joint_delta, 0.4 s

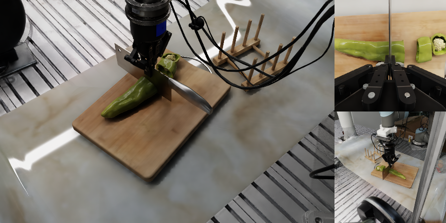R joints -7 -73 89 -104 -90 -14, 601 40 88, -1 2 -100, 16 -99 -3, 3. Camera 136 399 712, 45 -40 -80, -65 -76 1

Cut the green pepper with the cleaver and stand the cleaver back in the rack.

R442517480544581439497
